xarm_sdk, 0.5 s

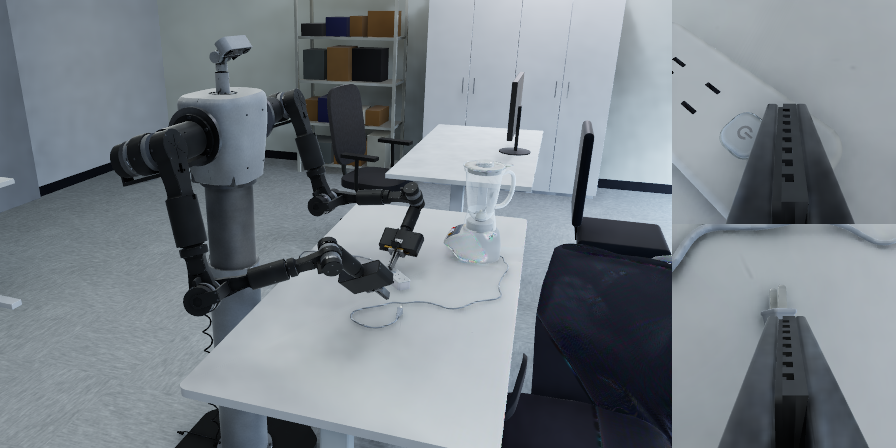R 573 -95 82, 45 55 -70, 88 -14 45, 0. L 513 195 47, -12 -81 -57, -99 14 0, 0. Camera 989 -1677 903, -32 88 -34, 94 34 0
right.set_servo_cartesian([572.5, -94.9, 82.2, 147.3, -33.4, 100.1])
right.set_gripper_position(0)
left.set_servo_cartesian([512.8, 195.2, 46.5, 179.7, -55.3, -97.8])
left.set_gripper_position(0)

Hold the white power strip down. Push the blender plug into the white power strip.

right.set_servo_cartesian([586.4, -93.9, 81.4, 161.3, -37.2, 95.0])
right.set_gripper_position(491)
left.set_servo_cartesian([511.7, 196.1, 43.7, 179.3, -54.9, -97.2])
